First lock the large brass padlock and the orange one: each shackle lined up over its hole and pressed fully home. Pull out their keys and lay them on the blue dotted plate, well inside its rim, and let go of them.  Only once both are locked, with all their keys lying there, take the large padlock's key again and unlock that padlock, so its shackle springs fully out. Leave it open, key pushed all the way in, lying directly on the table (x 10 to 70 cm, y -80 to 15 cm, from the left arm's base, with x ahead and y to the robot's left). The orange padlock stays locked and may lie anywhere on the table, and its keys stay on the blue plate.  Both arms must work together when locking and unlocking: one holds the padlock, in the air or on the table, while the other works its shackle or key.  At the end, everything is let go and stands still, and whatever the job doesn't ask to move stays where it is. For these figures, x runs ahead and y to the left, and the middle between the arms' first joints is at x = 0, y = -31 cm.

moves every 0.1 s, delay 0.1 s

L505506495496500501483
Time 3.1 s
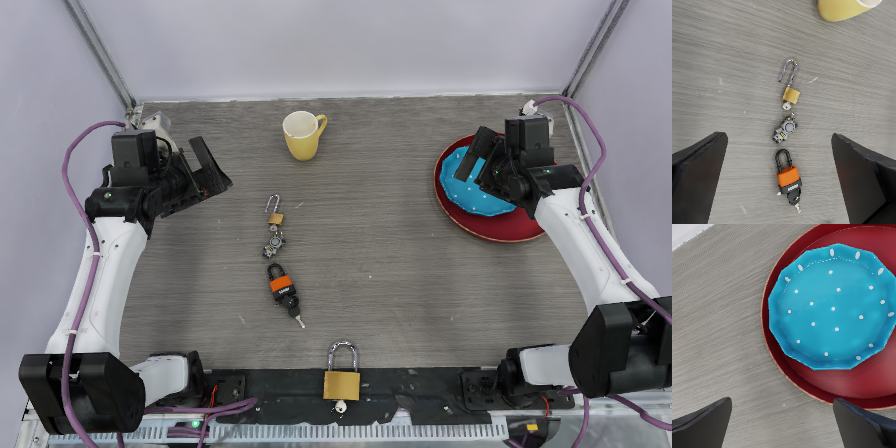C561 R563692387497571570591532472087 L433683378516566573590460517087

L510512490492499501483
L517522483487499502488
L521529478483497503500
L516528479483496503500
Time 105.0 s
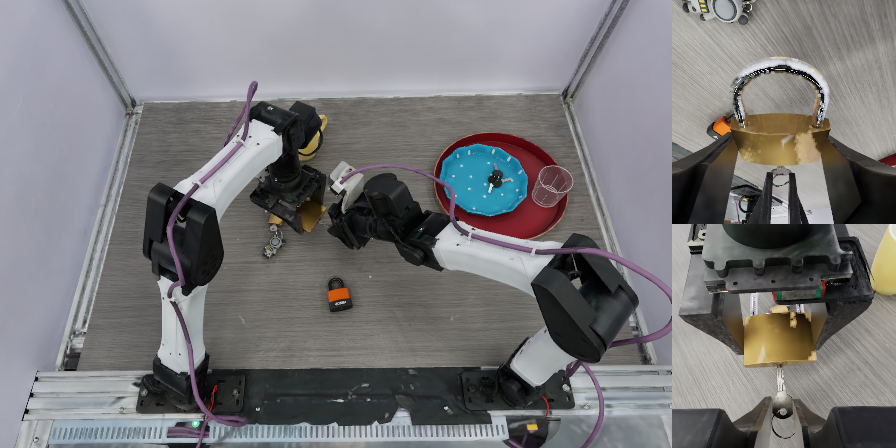C561 R490705369427550547555502583019 L478710377498600499550502587067

L506499496
L506499496
L506499496
L506499496
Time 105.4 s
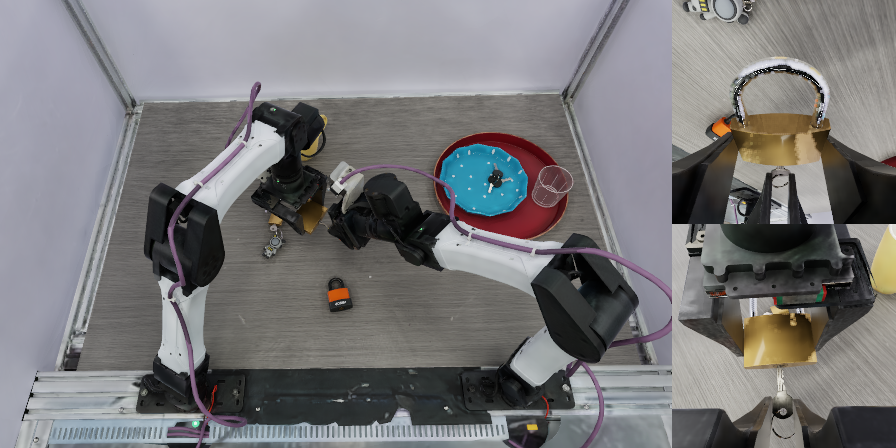C561 R490705369427550547555502583019 L478710377497600499549502587067

L506498496
L505498497
R499498501 L505498497
R499498501 L505498497
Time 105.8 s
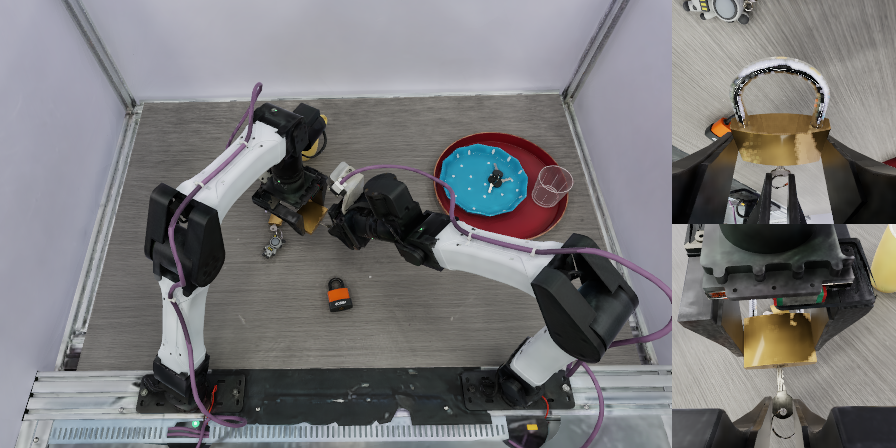C561 R490706369427550547555502583019 L478710377496600499549502587067

R499498501 L505498497
R499498501 L500500500500500500490
R499498501
R499498501
R499498501
R499498501 L498499501
R499498501 L495499502499500499490
R499498501 L493499503
R499498501 L491498504499501498490
R499498501 L491498504
R499498501 L493498503
L493498503
L494498503
L494498503
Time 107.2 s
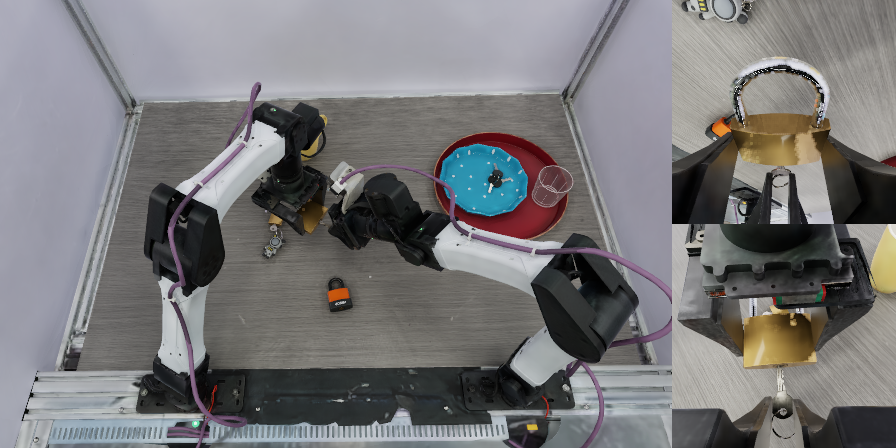C561 R490705369427550547555502583019 L478710377497600499549502587067

L494498503
L494499502
R501501499 L495499502
R502503498 L496499502
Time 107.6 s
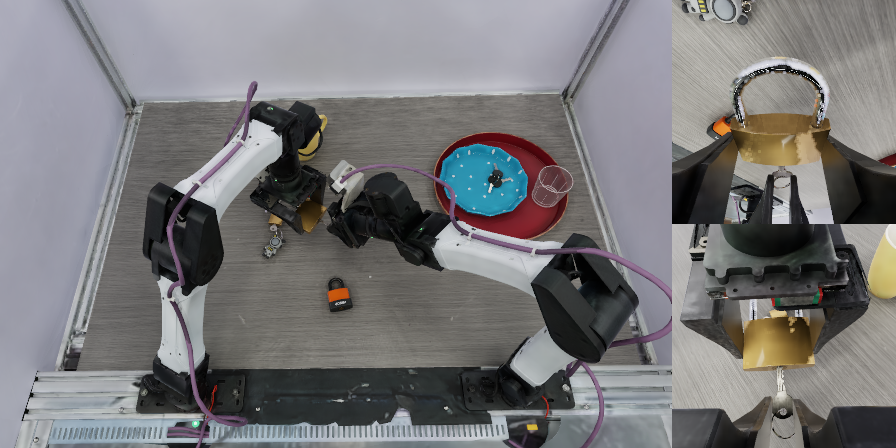C561 R490704370427548548555502583019 L478710377499600498550502587067

R502503498 L497499501
R502504498 L497499501
R502504498 L497499501
R502503498 L497499501
R502503498 L497499501
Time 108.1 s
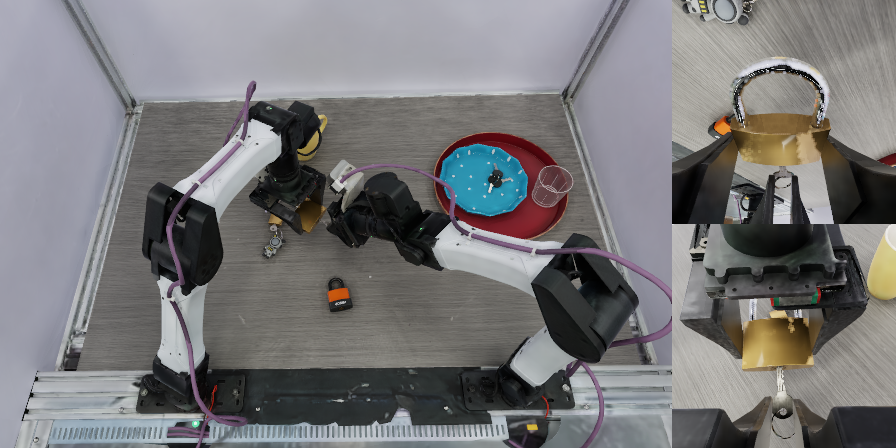C561 R490704370427548548555502583019 L477710377499600498550502586067

R502503498 L498499502
R502503498 L498499503
R502503498 L498499503
R502503498 L498500503
R502503498 L499499503
R502503498 L499499503
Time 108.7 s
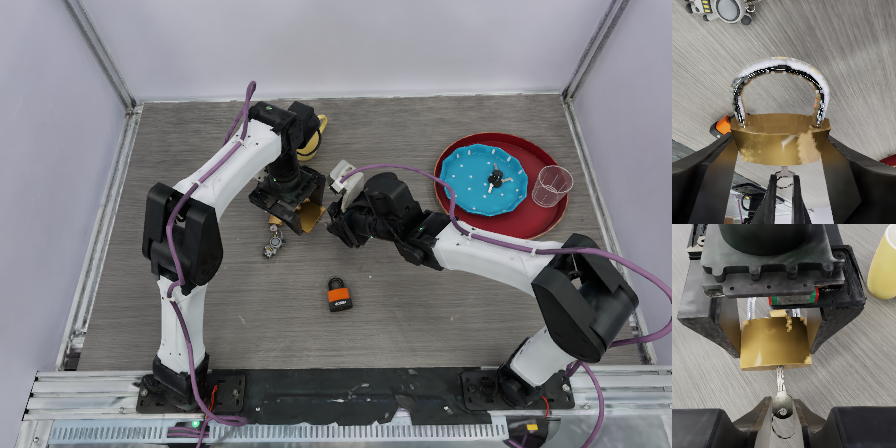C561 R490705370427549548555502583019 L477710377499600497550503586067

R501502499 L500499502
L500500502
hold
hold
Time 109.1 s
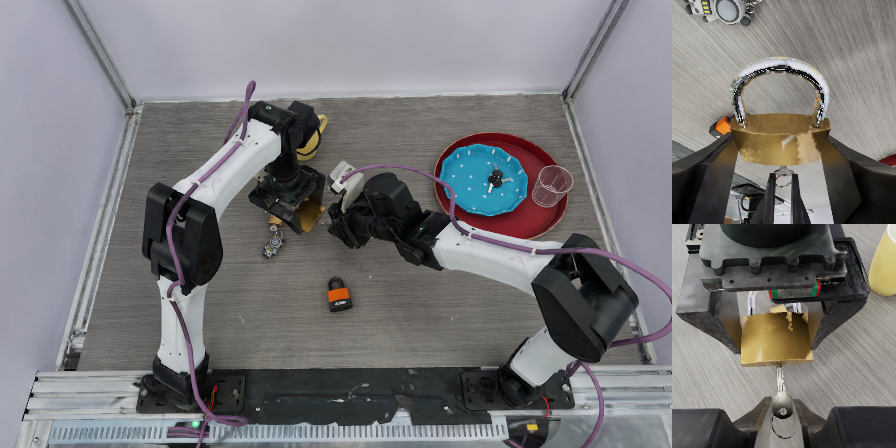C561 R490705370427550547555502583019 L477710377499600498550503587067

hold
L501499501
L501498502
L501498502500499500490
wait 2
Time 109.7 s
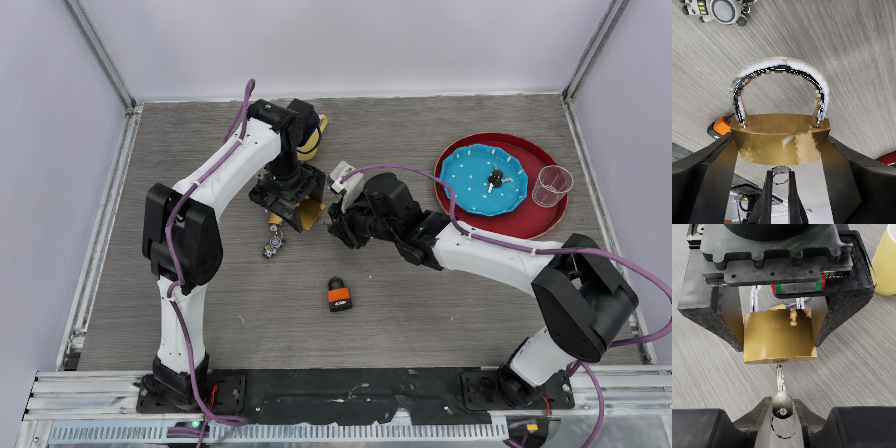C561 R490705370427550547555502583019 L477708378499600500550501587067

L499503498
L499503498
L500503498
L500503499
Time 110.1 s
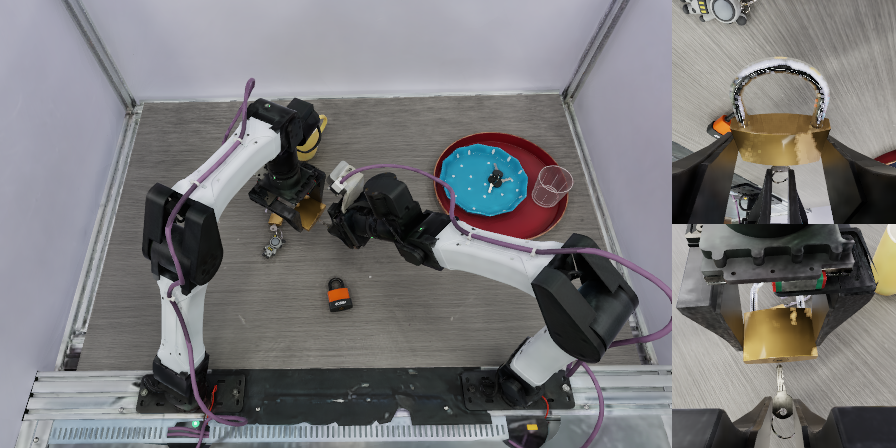C561 R490705370427550547555502583019 L477709378499600499550502587067

L500502499
hold
hold
hold
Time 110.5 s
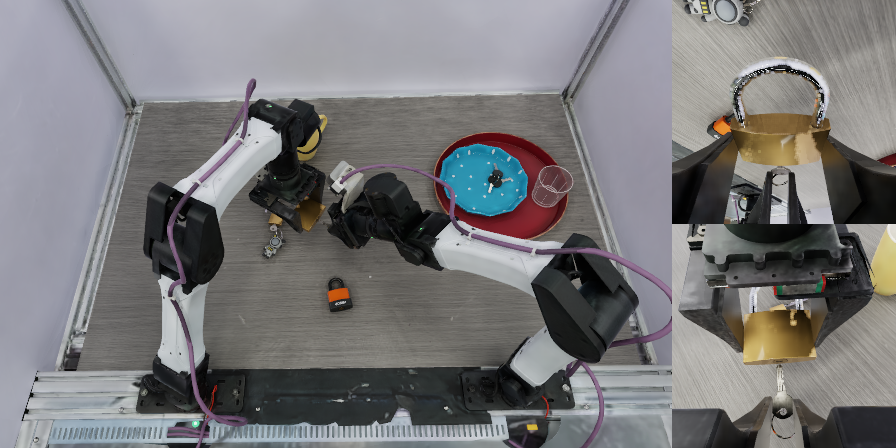C561 R490705370427550547555502583019 L477709378499600498549503587067

L502500499
L504500498
L506500497
L507500496
L509500495
L510500494
L508500495
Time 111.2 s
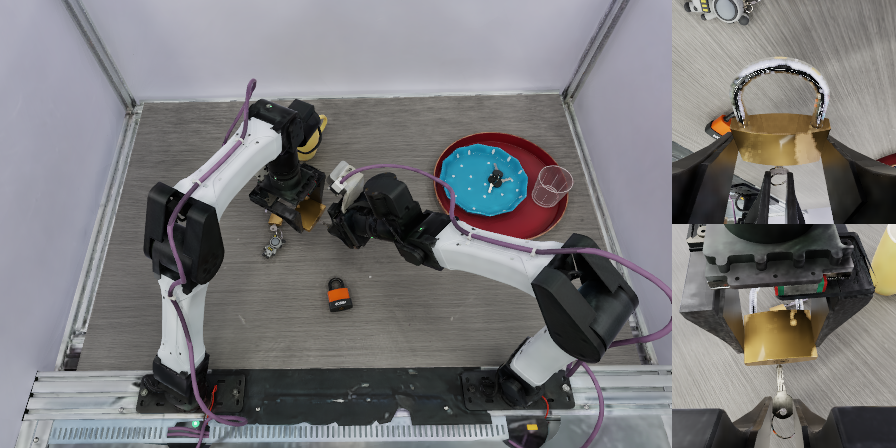C561 R490705370427550547555502583019 L478709378498600498548503588067

L507500496
L504500497
L505500497
L505500498
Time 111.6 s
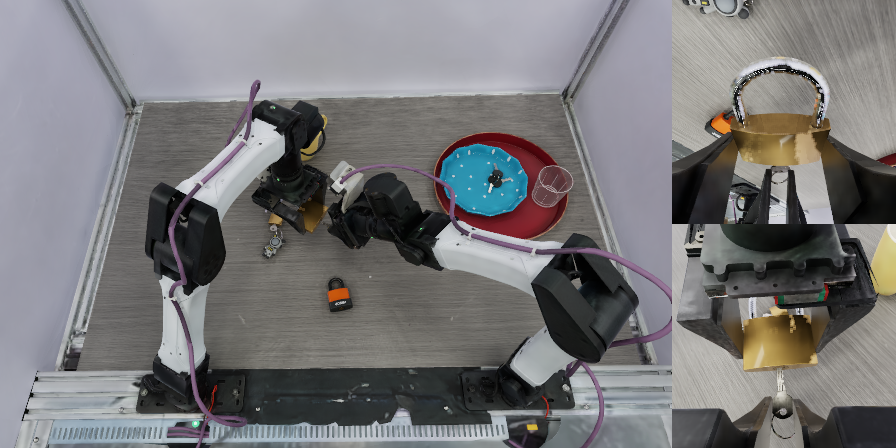C561 R490705370427550547555502583019 L479709377498600498548503588067

L504500498
L503499498
L503500499
L503500499
L502500500
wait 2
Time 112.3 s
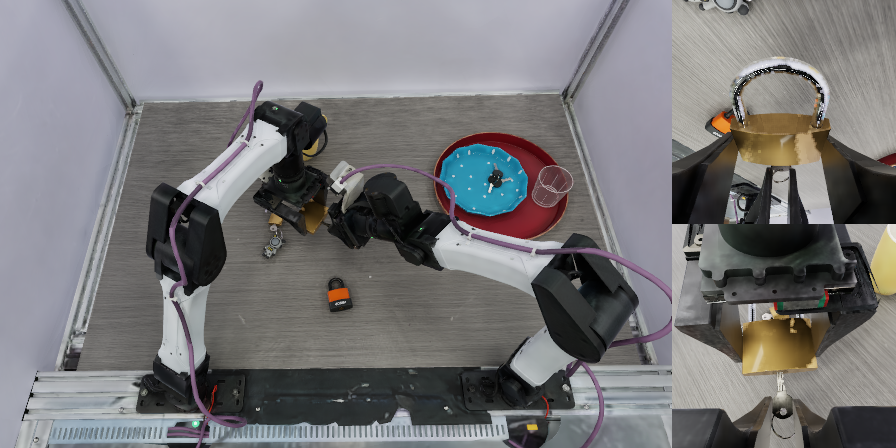C561 R490705370427550547555502583019 L479709376498600498549503587067

hold
L502500500
L504500498
L506500497
L507500497
L509500496
L510499495
L511499494
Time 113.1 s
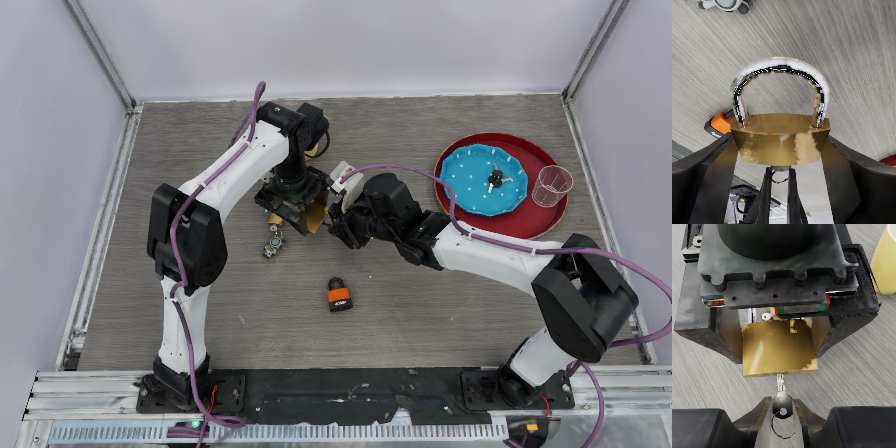C561 R490705370427550547556502583019 L480709376497600498548503587067

L511499494
L510499494
L510499494
L510499494
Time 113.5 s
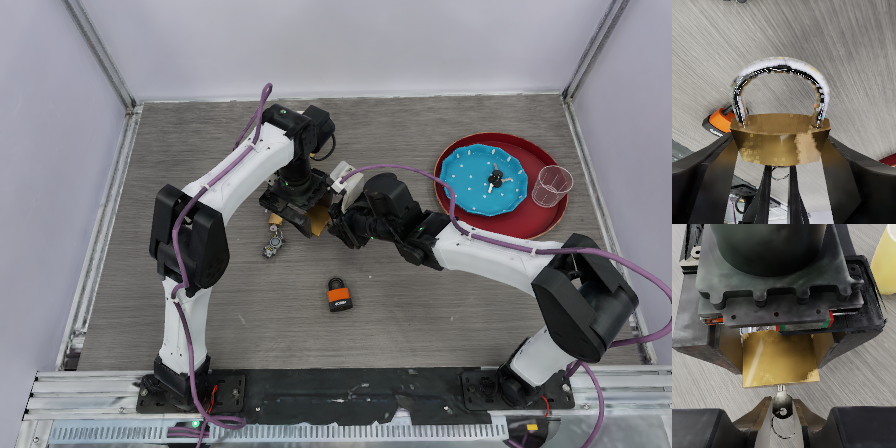C561 R490705370427550547555502583019 L482709375496600499549503587067

L510499494
L509499495
L507499496
L507499496
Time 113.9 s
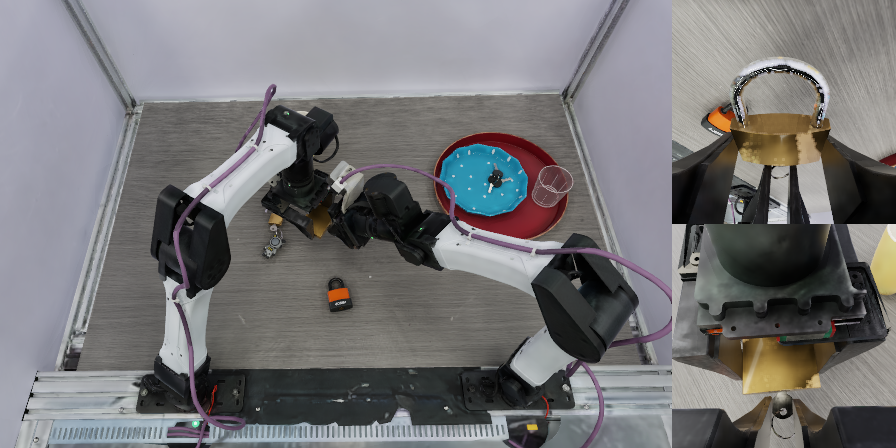C561 R490705370427550547555502583019 L483709374496600499548503588067

L507499496
L508499496
L507499496
L507499496
L507499496
R500500501494499504500 L507499496
R501500502487498507500 L508499496
R500500501481496511500 L507499496
R498500501478496513500 L506499496
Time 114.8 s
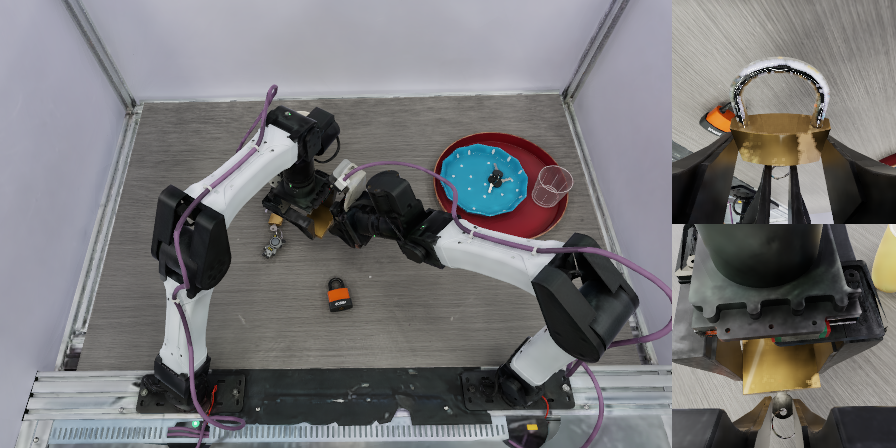C561 R492705370424550541554513583019 L484710375496600500548502588067

R496500501476495513500 L504499496
R495500500476495513500 L503499495
R495501500475495513500 L502499495
R495501500475495513500 L502499495
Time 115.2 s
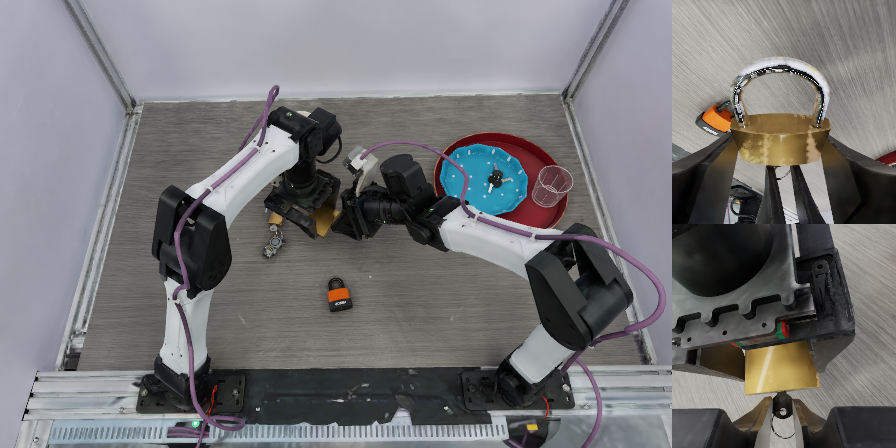C561 R492705371417548529548535580019 L484710375496600500547502588067

R495501500475495513500 L502499495
R495501500476495513500 L503499494
R495502500476495513500 L502499495
R495502501476495513500 L500499496498501499490
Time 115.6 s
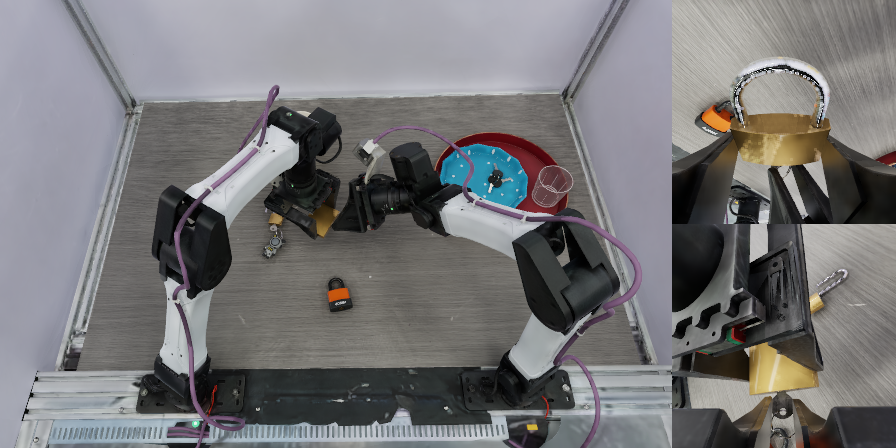C561 R492706372411542516540559570019 L484710375496600500547502588067

R495502501476495513500 L499499496
R495502501477495513500 L498500497
R496502502478495513500 L497500498
R496502502478495513500 L497500499499501500490
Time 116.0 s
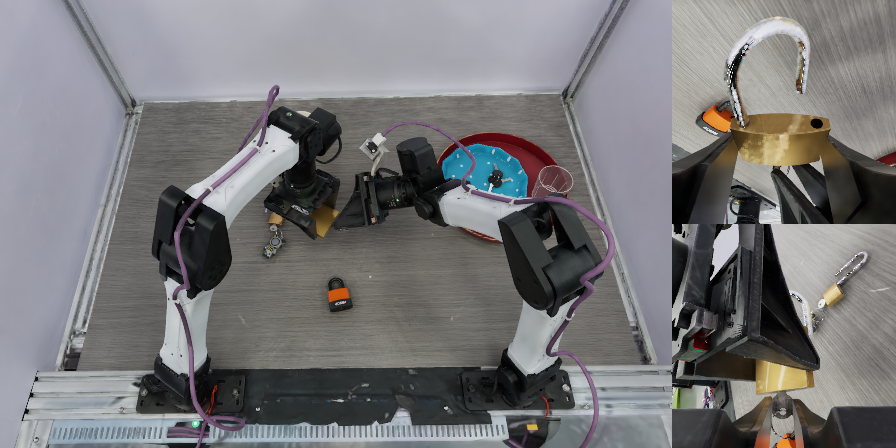C561 R492706372405532503528579555019 L484710374496600500547502588067

R496502502485497509500 L497500499
R496501502492498505500 L497500499
R496501503497499502500 L497500500
R496501503 L498500500
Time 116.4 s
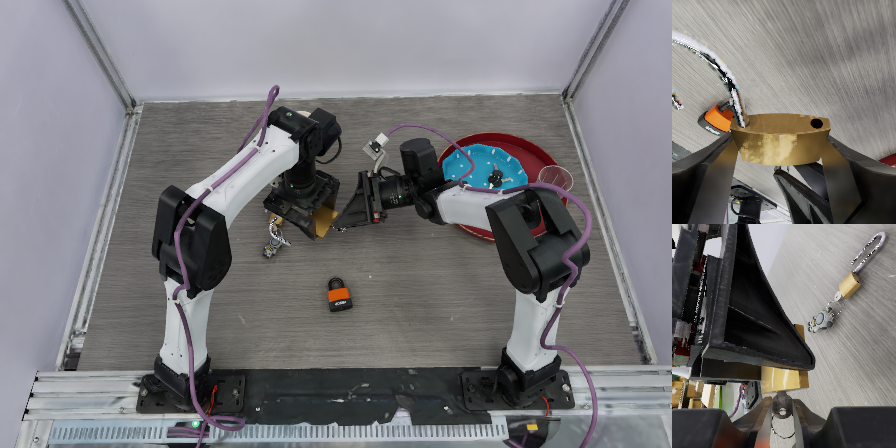C561 R492707372403525497521587544019 L484710374495600499547503588067

R496500503 L498500501
R497501503
R497500504
R497500504
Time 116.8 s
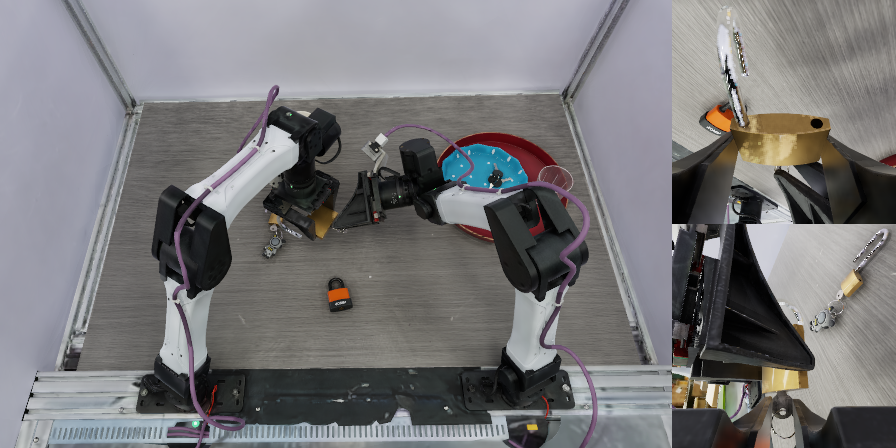C561 R492707372403524496520588543019 L483710374495600499547503588067

R498500503
R499500502
hold
hold
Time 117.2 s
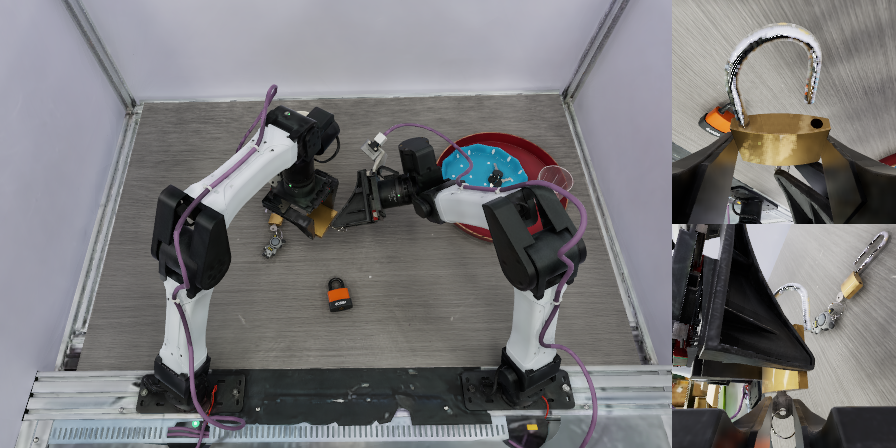C561 R492707372403524496520588543019 L483710375495600500548502588067

hold
hold
hold
hold
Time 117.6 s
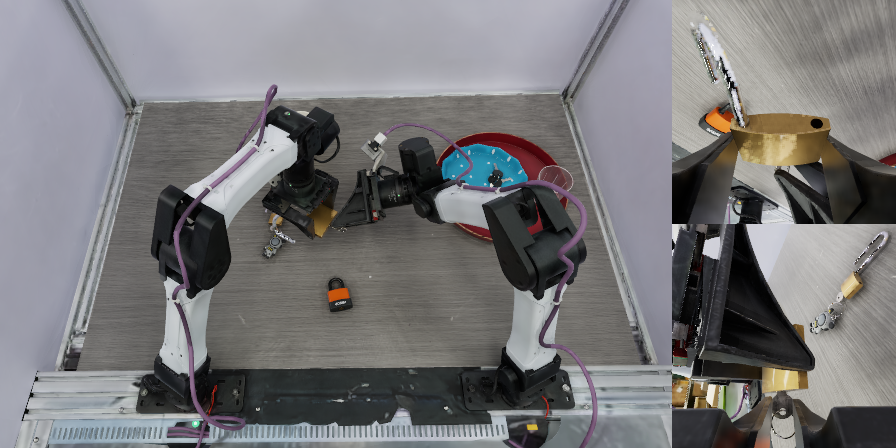C561 R492707372403524496520588543019 L483710375496600500548502588067

hold
hold
hold
hold
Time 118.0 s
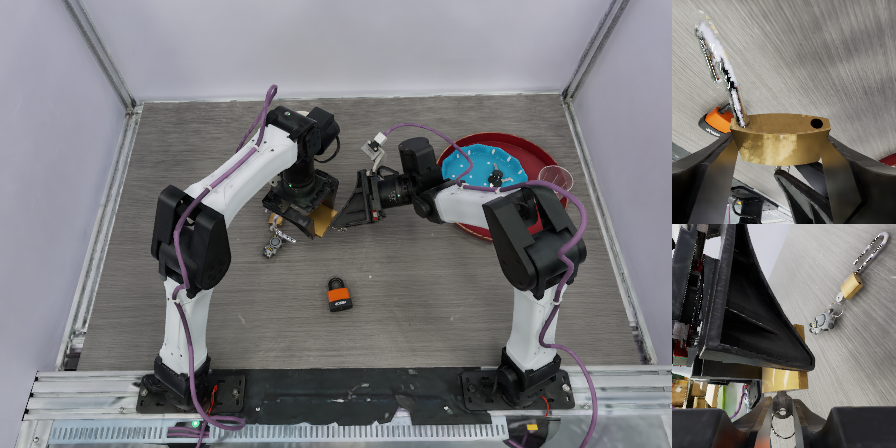C561 R492707372403524496520588544019 L483710375496600500548502588067

hold
hold
hold
hold
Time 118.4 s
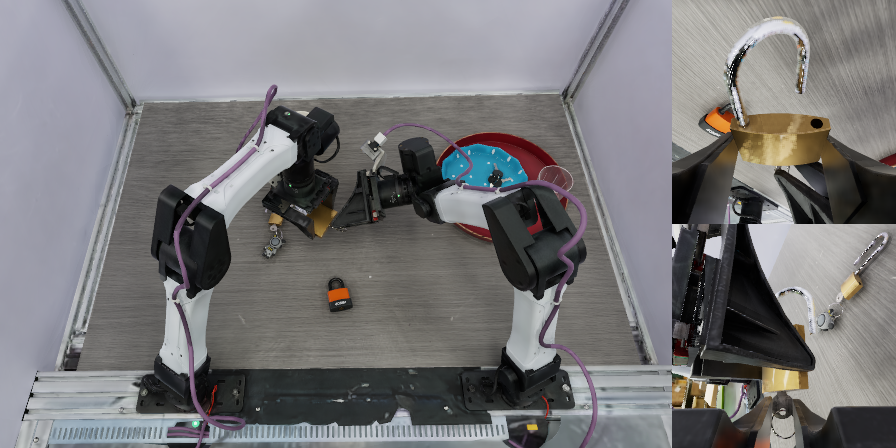C561 R491707372403524496520588544019 L483710375496600500548502588067

hold
hold
hold
hold
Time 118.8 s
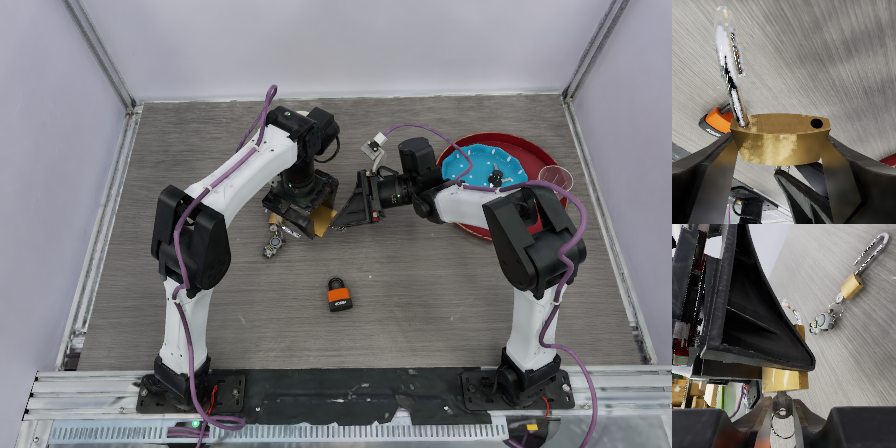C561 R491707372403524496520588544019 L483710375495600500548502588067

hold
hold
hold
hold
